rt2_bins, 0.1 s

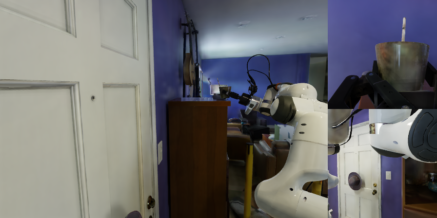R 629 337 60, -13 91 39, 99 14 1, 66. Camera -619 115 106, 87 47 -13, 47 -88 -3

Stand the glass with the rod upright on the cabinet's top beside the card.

0 128 128 126 128 128 128 124
